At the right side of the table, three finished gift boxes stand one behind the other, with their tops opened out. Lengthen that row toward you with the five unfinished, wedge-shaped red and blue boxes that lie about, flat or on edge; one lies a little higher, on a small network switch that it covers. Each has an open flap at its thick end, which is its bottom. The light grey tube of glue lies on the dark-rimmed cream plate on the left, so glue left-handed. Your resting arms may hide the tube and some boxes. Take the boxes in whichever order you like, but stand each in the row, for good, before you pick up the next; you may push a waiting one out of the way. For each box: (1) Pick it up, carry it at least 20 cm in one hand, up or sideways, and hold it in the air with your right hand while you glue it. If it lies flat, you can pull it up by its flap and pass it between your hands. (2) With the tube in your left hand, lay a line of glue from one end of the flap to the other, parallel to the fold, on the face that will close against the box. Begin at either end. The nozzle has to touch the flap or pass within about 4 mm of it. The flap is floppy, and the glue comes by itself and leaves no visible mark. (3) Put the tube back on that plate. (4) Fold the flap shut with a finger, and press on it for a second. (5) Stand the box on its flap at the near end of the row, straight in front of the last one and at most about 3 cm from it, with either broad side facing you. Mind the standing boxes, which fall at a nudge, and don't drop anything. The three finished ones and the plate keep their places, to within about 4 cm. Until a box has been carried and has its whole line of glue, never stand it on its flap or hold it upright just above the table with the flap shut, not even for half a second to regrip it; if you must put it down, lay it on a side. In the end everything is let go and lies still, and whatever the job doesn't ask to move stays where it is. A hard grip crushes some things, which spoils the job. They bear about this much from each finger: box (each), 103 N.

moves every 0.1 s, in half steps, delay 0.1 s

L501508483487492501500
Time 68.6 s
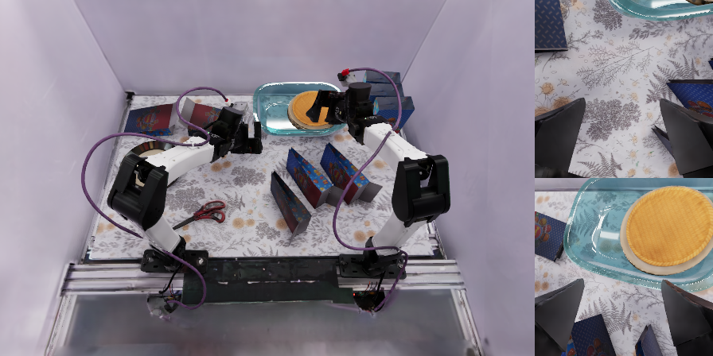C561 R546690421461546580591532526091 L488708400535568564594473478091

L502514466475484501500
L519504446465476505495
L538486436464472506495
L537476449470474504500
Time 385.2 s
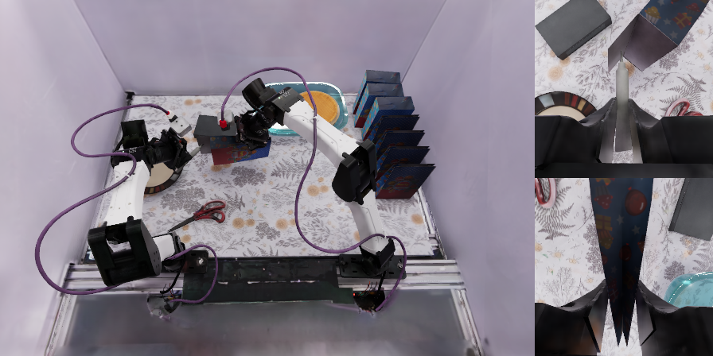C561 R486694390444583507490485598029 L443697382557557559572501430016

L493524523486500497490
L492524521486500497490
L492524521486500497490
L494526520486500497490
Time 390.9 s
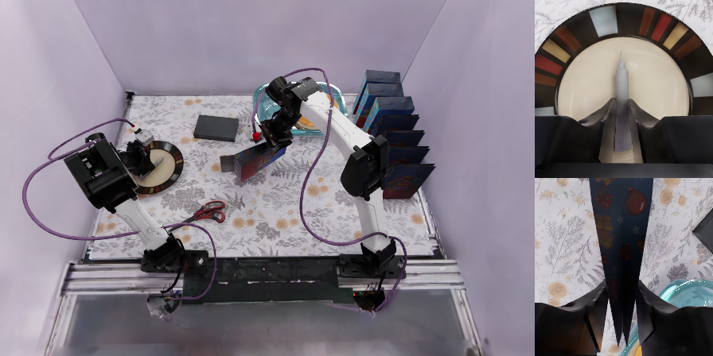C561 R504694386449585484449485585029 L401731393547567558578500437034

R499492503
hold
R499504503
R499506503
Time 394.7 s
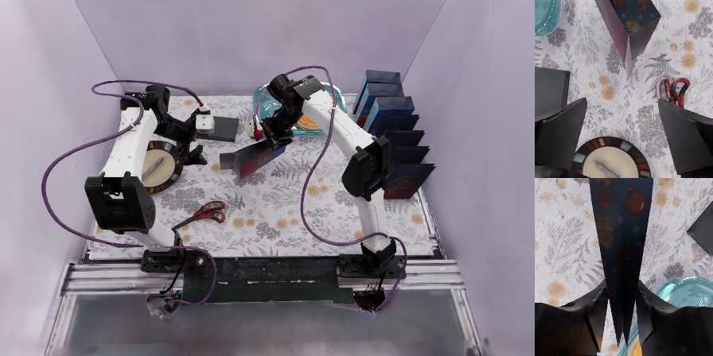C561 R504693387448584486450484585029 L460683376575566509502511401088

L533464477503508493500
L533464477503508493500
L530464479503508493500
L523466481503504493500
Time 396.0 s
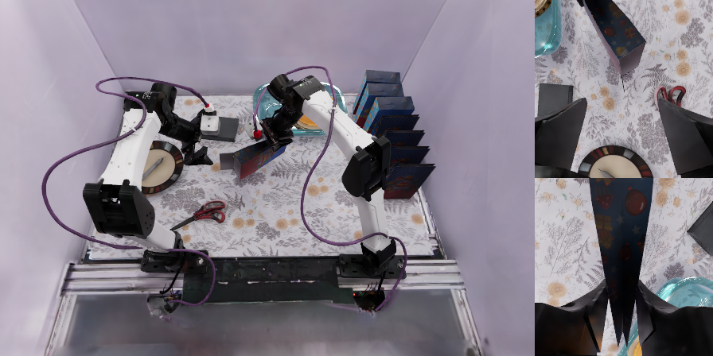C561 R504693387448584485450484585029 L465678373577564507497515401088

L498504501
L499504503
L499504503
L498504504
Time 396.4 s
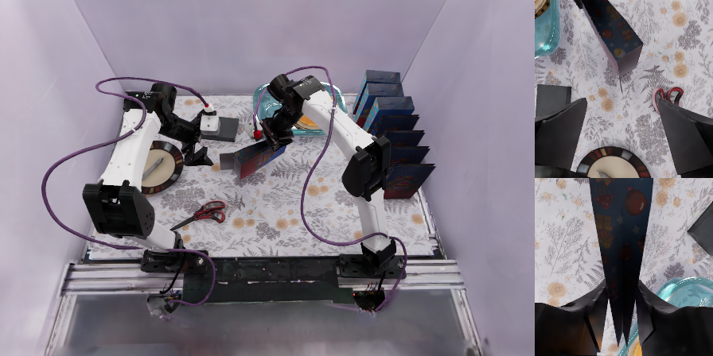C561 R504693386448584485450484585029 L466678372577563506497514401088

L498504504
L499504503
L499504503
L499504503
L499504503
L499502503
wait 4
L505514504503498501500
L513528506506496501500
L521552492503496501500
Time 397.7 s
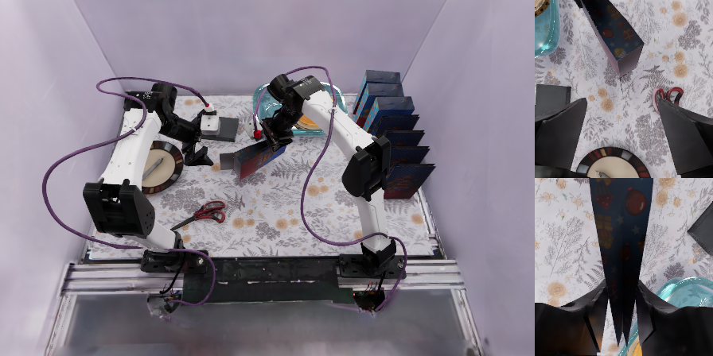C561 R504693386448584485450484585029 L466679373577563507497514401088

L525570473498498501500
L524552462
L520532460
L517516463507494503500
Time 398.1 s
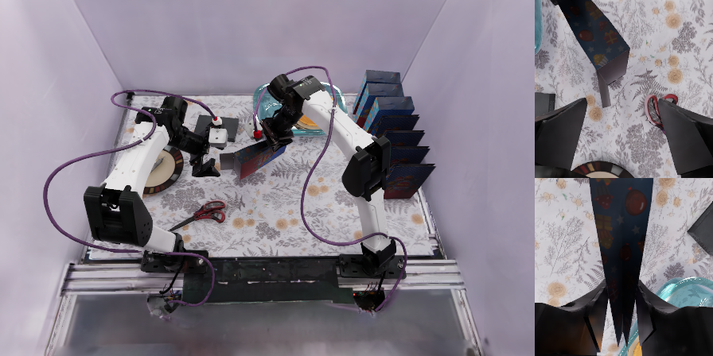C561 R504693386448584485450484585029 L470687367578563503496510401088

L515512463507492503500
L518514468505492504500
L523518472500494504500
L522518479499494503500
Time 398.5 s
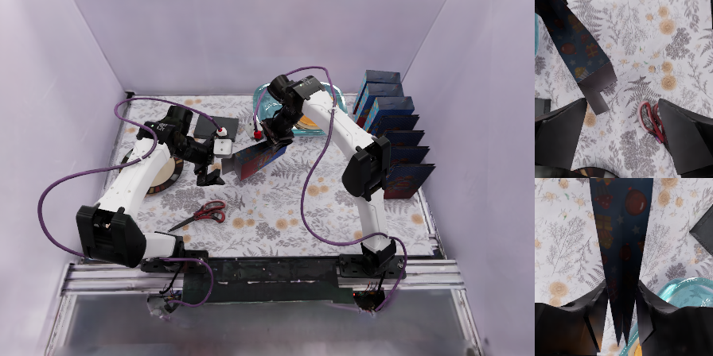C561 R504693386449584485449485585029 L474687361578562506497513401088

R498498504 L521518489499494503500
R498498504 L516516499500494504500
R498498504 L513514506502494503500
R498498504 L509512506503494505500
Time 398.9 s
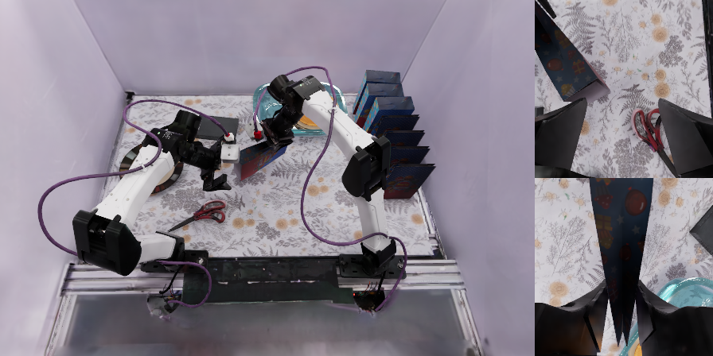C561 R504693386449584485449485585029 L479688358578562504496512401088

R498498504 L508514509503494505500
R497498502 L511514507503496505500
R496498500 L514514508
R496498500 L511512507
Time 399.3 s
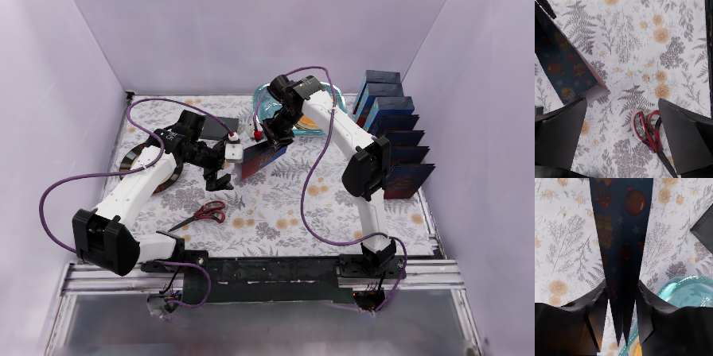C561 R505694386450585485450485585029 L480689359577564506498511401088

R496498500 L509510506
R496498500 L506510506
R494498499 L506512506
R494498499 L504512507
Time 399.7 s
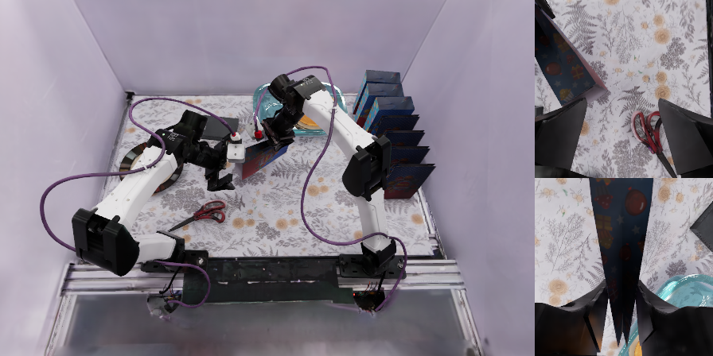C561 R505694387450585486450485585029 L481689359577564506498511401088

R494498499 L504512507
R494498499 L503510505
R493496497 L502508503
R491496496 L501506502
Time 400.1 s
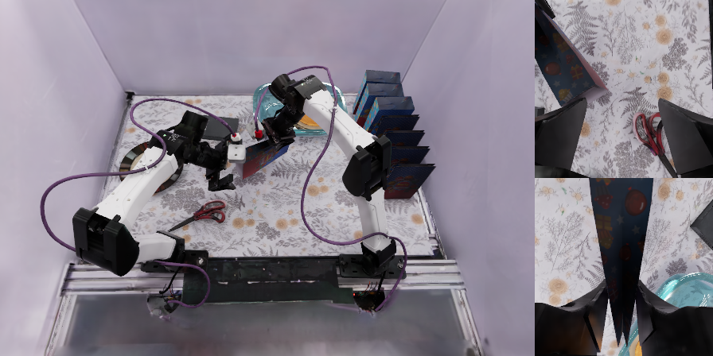C561 R506694387450585486451485586029 L481690359577564506498512401088

R491496496
R491494496
R491494496
R492494495
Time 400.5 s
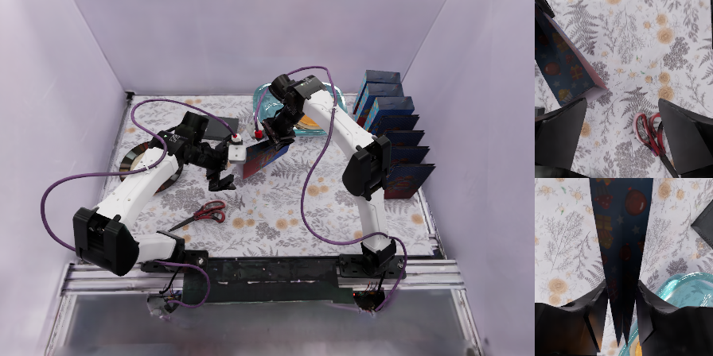C561 R505694387450585486451485586029 L481690359577564507498513401088

R492494495
R492494495
R492494495
R492494495
R492494495
R492494495
R493494497
R493494497
R495494496
R495494496
R495494496
R495496496 L490500487497504499500
R495494496 L478502476497506499500
R514500492497504495490 L460502466497506499500
R533506489495512484490 L447500460
R567508480493522474490 L448498466498502497500
R604510474493528462490 L456496471499500498500
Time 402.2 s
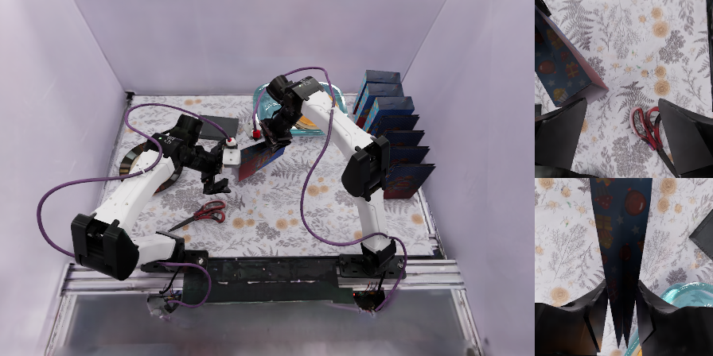C561 R501693384446582481451487586029 L476691357577564506497514401088

R627510473494532457490 L469498472
R640498472499532453490 L480496475
R649496471503532451490 L486498481494500499500
R659502468501534448490 L488498484493498500500
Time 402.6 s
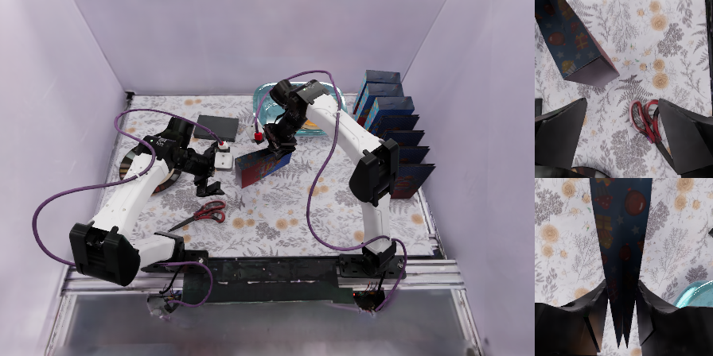C561 R507692377448583480456494590029 L473691355577564507496515401088

R646508481502530450490 L489498486493498500500
R647510480503530449490 L489498486494496499500
R650510476503528449490 L488496488494496499500
R661512464504530446490 L491496489
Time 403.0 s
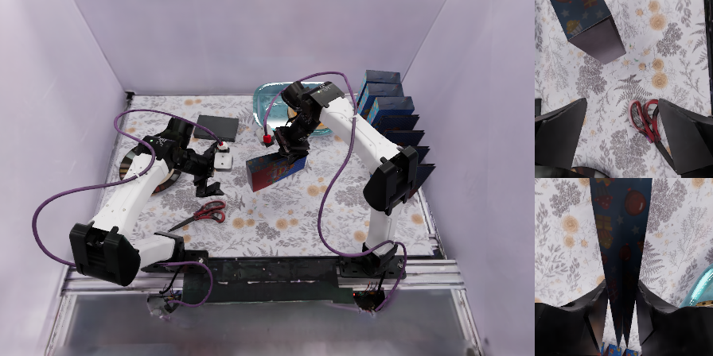C561 R516688371453586483464499593029 L473691355577564507496515401088

R643508480506524452490 L495498491
R622508493508520455490 L499498494
R625512489507520454490
R641518477506522449490
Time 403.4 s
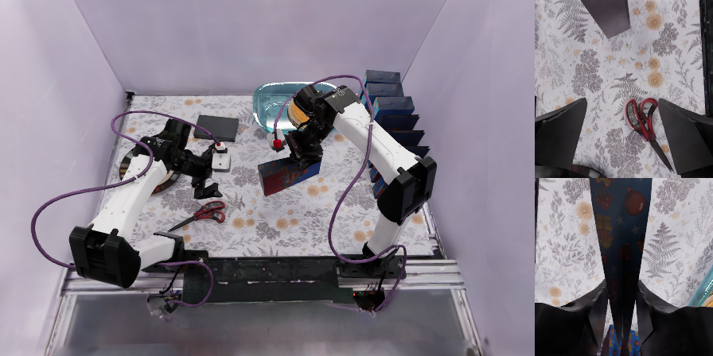C561 R525686366456589487470500596029 L472690353577564506497513401088

R660514462507526446490
R644504475508522453490
R624506487508518455490
R627514485508518453490
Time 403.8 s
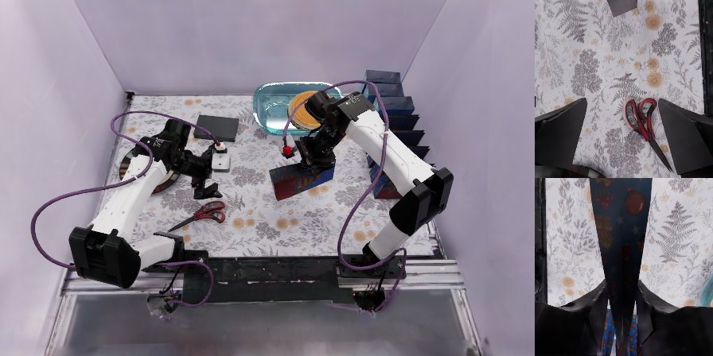C561 R534684360460591491476500597029 L472690353577564506497512401088

R641522474507522446490
R660516462510524444490
R643506473511520449490
R624508484508518453490
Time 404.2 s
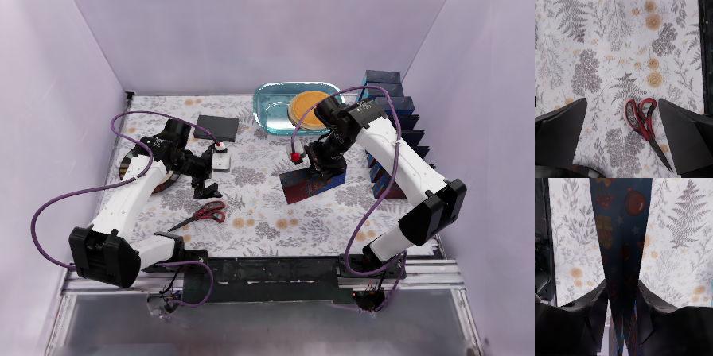C561 R543683355466594496482497598029 L472690353577564506497512401088

R628516482508518448490
R644524475509520443490
R664520465514522439490
R645508476514520447490
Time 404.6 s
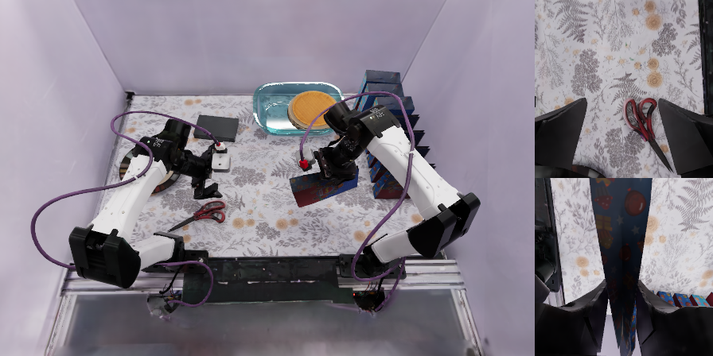C561 R551683351472596500485495599029 L472690353577564506497512401088

R627508485509518450490
R630514486508518444490
R646522478508520436490
R666520468514522431490
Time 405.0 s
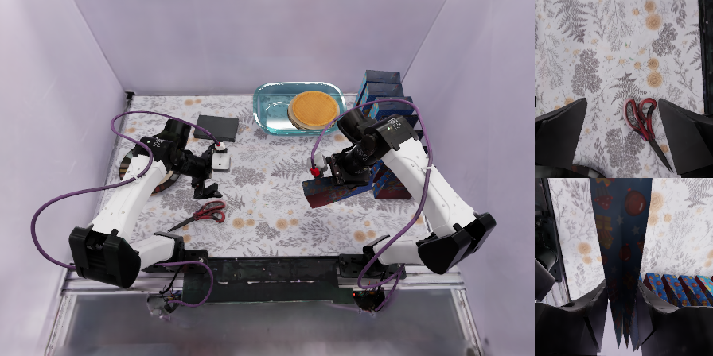C561 R559683347479598506489492599029 L472690353577564506497512401088

R647508475513520438490
R651506478513520433490
R657510481510522425490
R649516483506522426490
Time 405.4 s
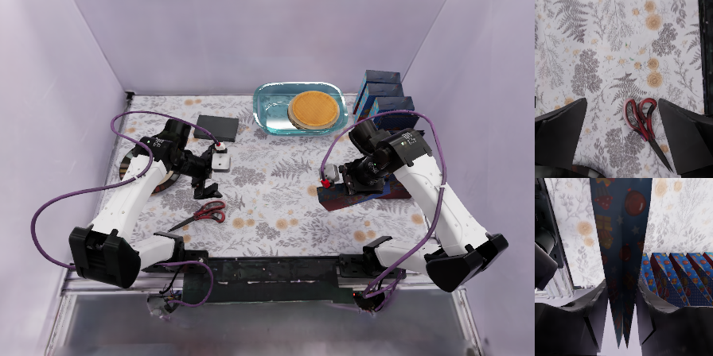C561 R569683343490599514492485599029 L472690353577564506497512401088

R653510485506524419490
R653504488507524416490
R655506492502526407490
R654502494500526404490
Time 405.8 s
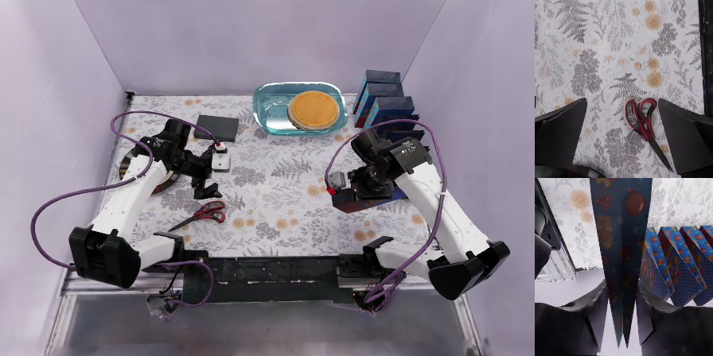C561 R580687342510598516496484599029 L472690353577564506497512401088

R644496501498524402490
R635494506495522400490
R623494513495520400490
R615490519495516400490
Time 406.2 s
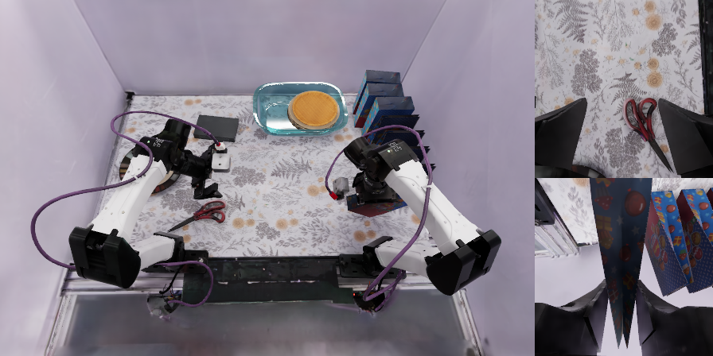C561 R590691342536593510502489599029 L472690353577564506497512401088

R604490523496510402490
R596488526496506402490
R584478521500500416490
R574474520499494423490
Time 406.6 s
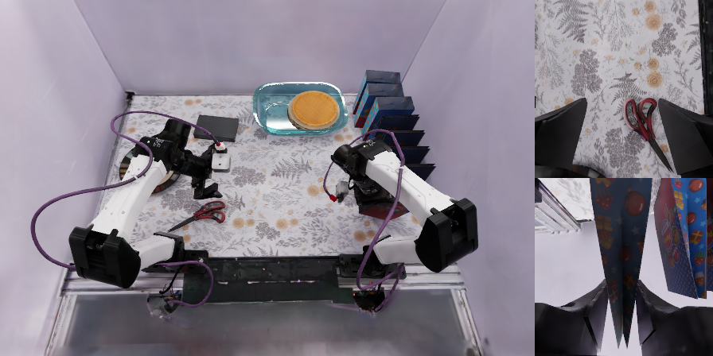C561 R595696344557582501507494600029 L472690353577564506497512401088

R566470520499490430490
R564472519494488433490
R561472519492488434490
R558470518491486440490
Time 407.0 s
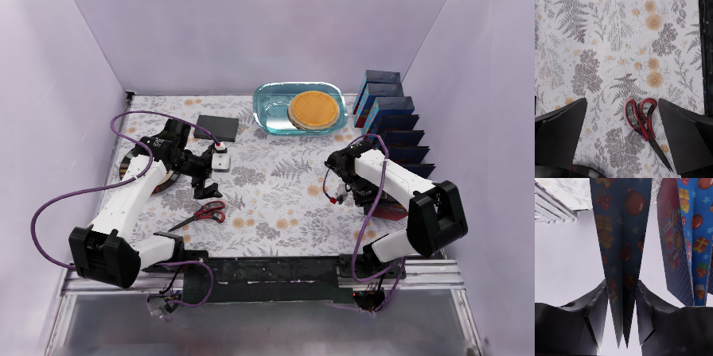C561 R597700346568573498508495600029 L472690353577564506497513401088

R558466518492484441490
R558466518489484444490
R555466518489484444490
R554460516489484448490
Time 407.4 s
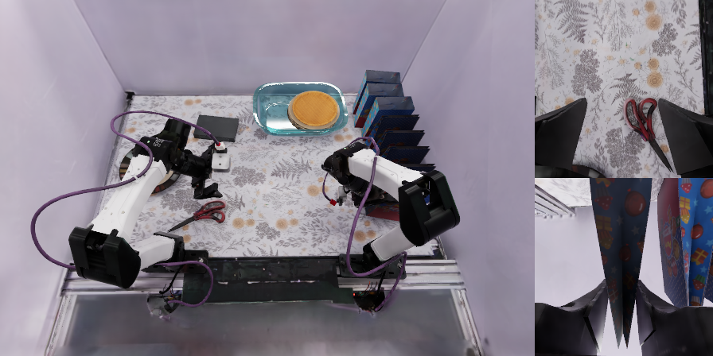C561 R598702347572569496508497600029 L472690353577564506497513401088

R552456512491484451490
R553454510493484455490
R550454509494484457490
R550454509494484457490
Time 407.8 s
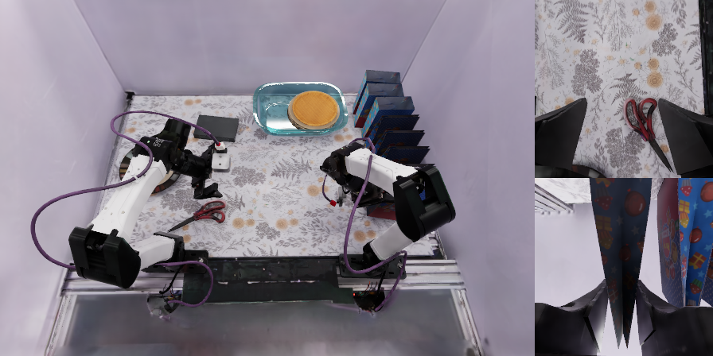C561 R598703348574567496508498600029 L472690353577564506497513401088

R550454509494484457490
R547452511495484458490
R539452518497484462490
R530452522501482467490
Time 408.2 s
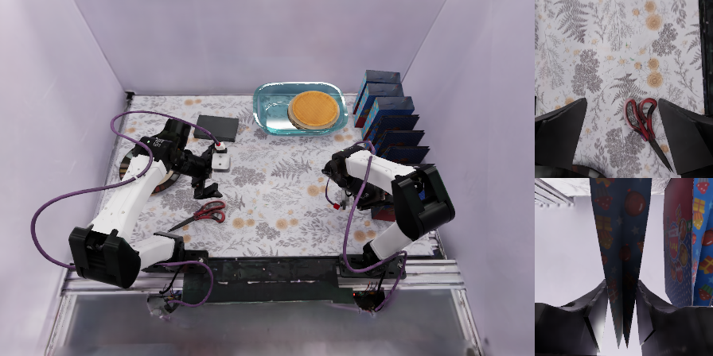C561 R602702346578562493508501600029 L472690353577564506497513401088

R522458524502482473490
R516464523504484479490
R513470520506486482490
R510478520506490487490
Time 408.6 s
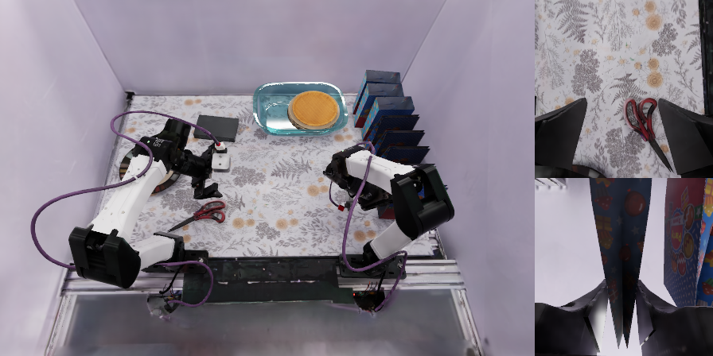C561 R604699347583556496504502600029 L472690353577564506497513401088

R506484517505492490490
R503488512503494493490
R501494509
R500496504
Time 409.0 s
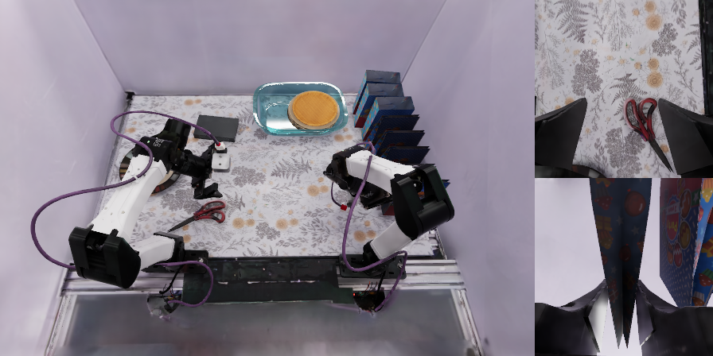C561 R604697348585552499501500600029 L472690353577564506497513401088

R499498506
hold
hold
hold
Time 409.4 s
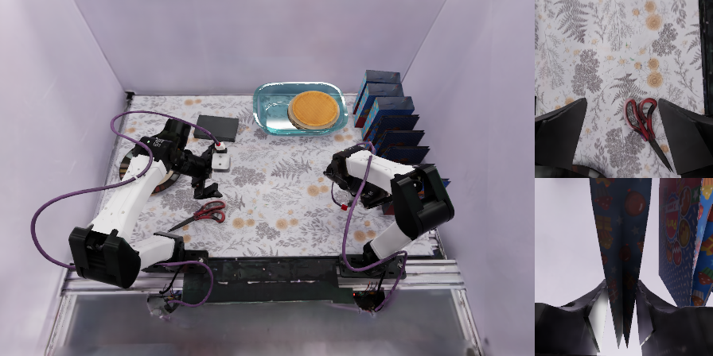C561 R605697348586551499501500600029 L472690353577564506497513401088

R497510514505498504490
R497520525506498506490
R496518524508498505490
R496528521508498505490
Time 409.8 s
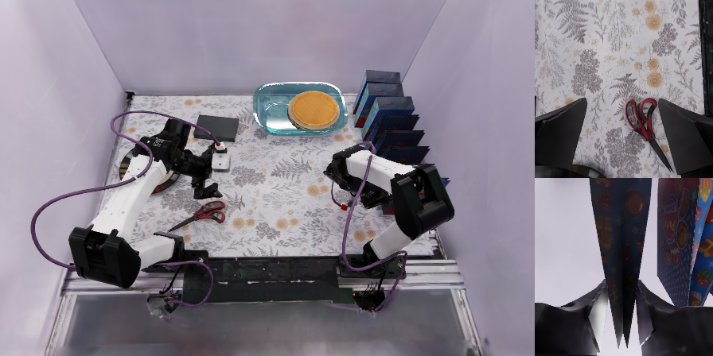C561 R605698349586552499500501600029 L472690353577564506497513401088

R494532518508498505490
R497530514507498503490
R498532508
R499532503
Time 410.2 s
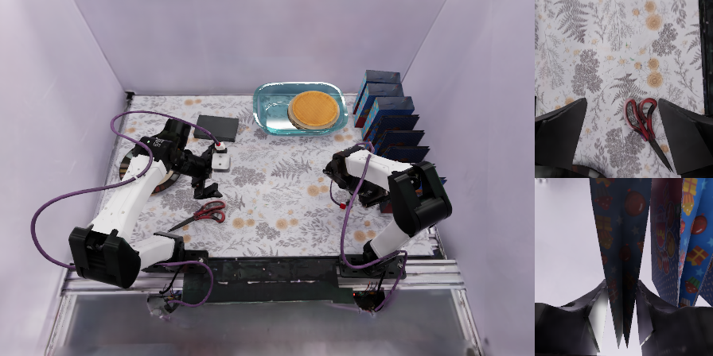C561 R604701351585553501499500600029 L472690353577564506497513401088

R499528503
R499528503
R498526504
R499526503504502502490
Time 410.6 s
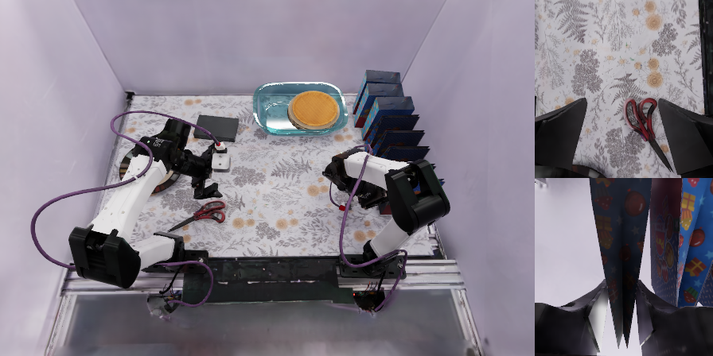C561 R604703351585552501499500600029 L472690353577564506497513401088

R499526503
R499522503
R500518500
R500514500
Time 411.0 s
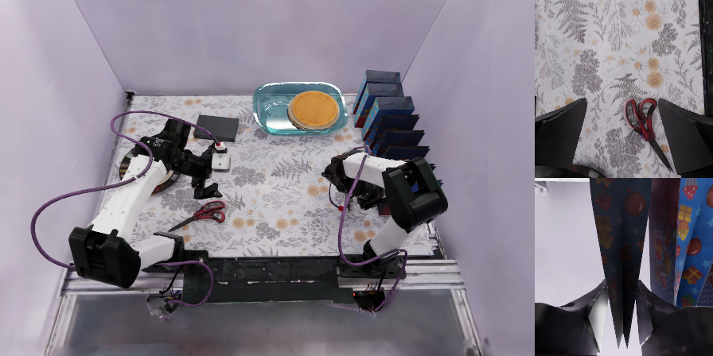C561 R604705351585552501499500600029 L472690353577564506497513401088

R500512500
R500512500
R500512500
R500510500
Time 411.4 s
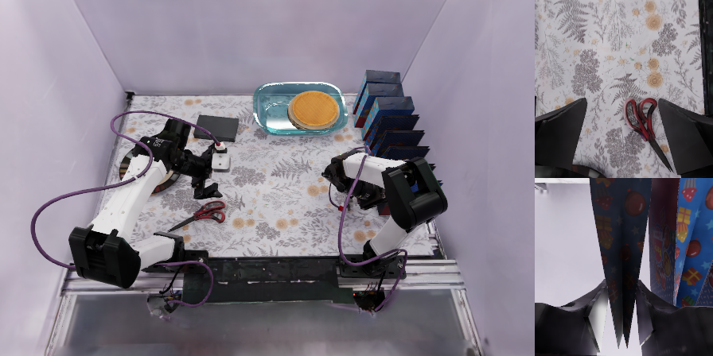C561 R604705351585553501499499600029 L472690353577564506497513401088

R500508500
R498506501
hold
hold
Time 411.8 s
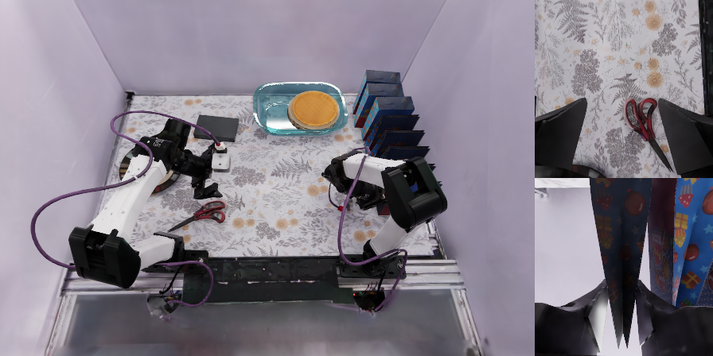C561 R604706351585553502499498600029 L472690353577564506497513401088

hold
hold
R499500498498500501524
R499500498498500501524
R499500498498500501523
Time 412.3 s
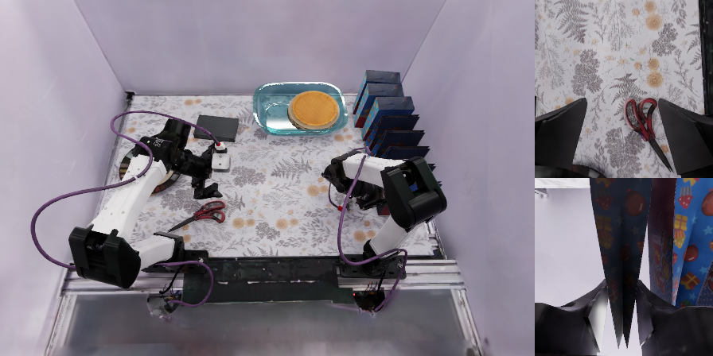C561 R604706352585553502499498600050 L472690353577564506497513401088

hold
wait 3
R492496495
R484490493
R475486494502498499500
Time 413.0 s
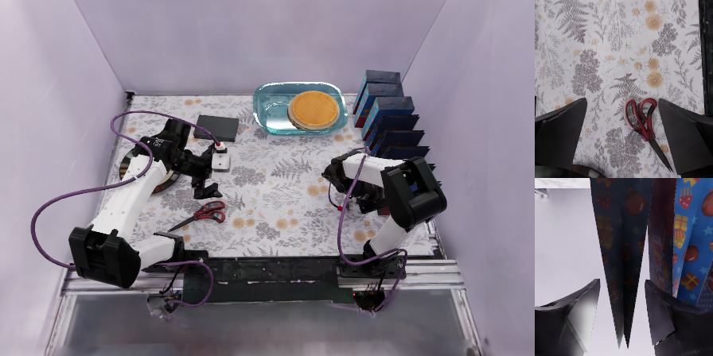C561 R604707351585553501500499600052 L472690353577564506497513401088

R467480497504496500500
R461478501507492500500
R458476505509492499500
R455474504512490500500
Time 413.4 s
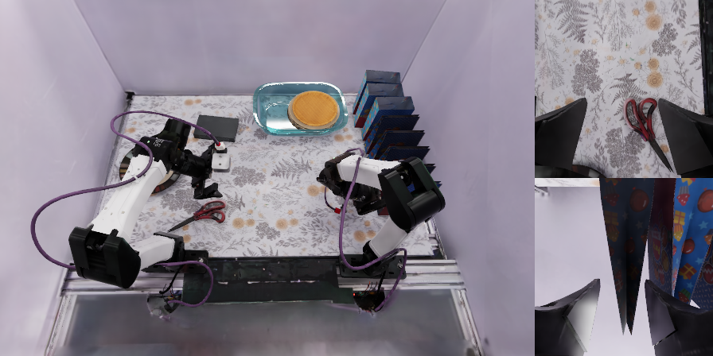C561 R600705351585553505495498600052 L472690353577564506497513401088

R455472504512490500500
R454470502514488501500
R454468502515486502500
R453468503517484501500
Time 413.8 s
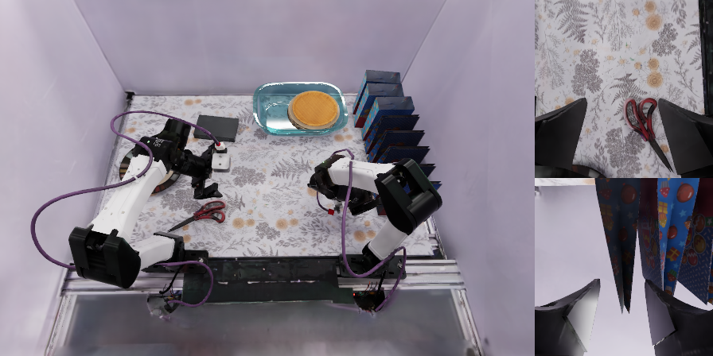C561 R593702351584551515486493599052 L472690353577564506497513401088

R455468504518484503500
R460470504517486504500
R467472504517488504500
R474474504514490503500
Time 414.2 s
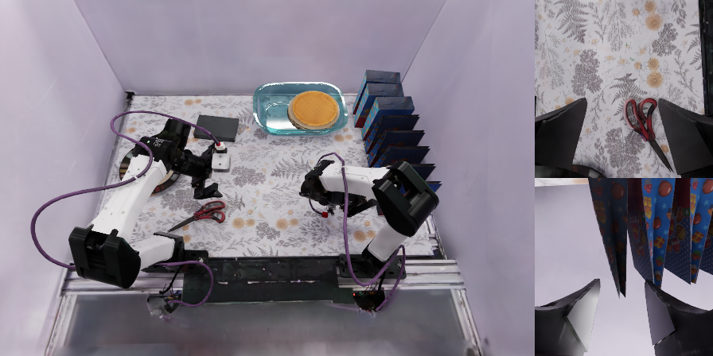C561 R587701351583550525478489597052 L472690353577564506497513401088

R477474505514490503500
R478474506512490504500
R476474507513490506500
R475472509515488505500
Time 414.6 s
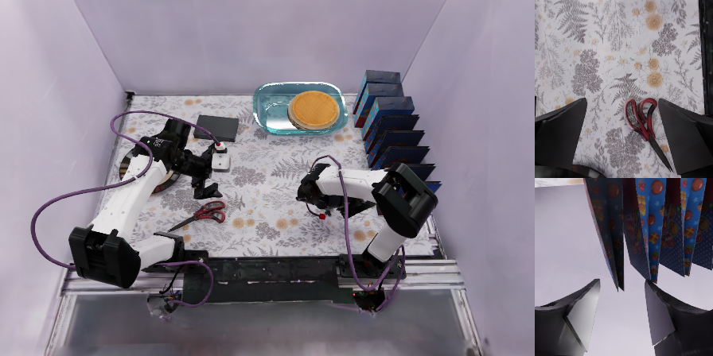C561 R585700351582550529474487596052 L472690353577564506497513401088

R477474509514490503500
R484476508511492503500
R489478509511494503500
R492478510509496504500
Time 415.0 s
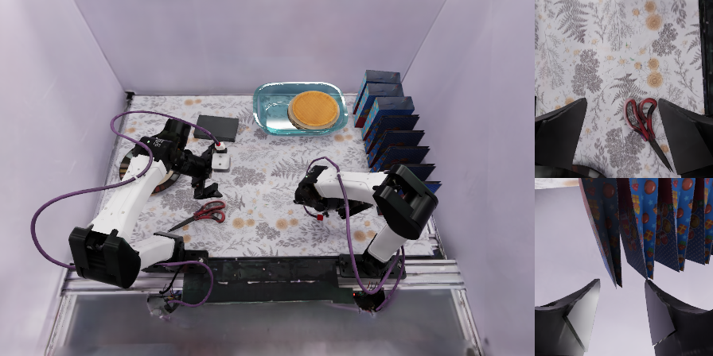C561 R583699351580550533471485595052 L472690353577564506497513401088

R492478510509496504500
R492478510509496504500
R494480509508496502500
R496488505504496500500
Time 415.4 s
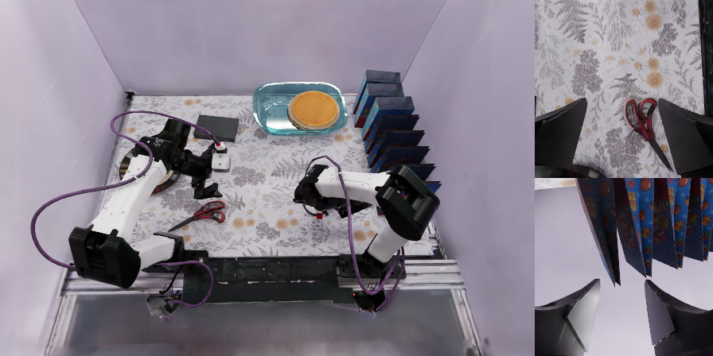C561 R582697352579551535470481594052 L472690353577564506497513401088

R499494503
hold
hold
hold
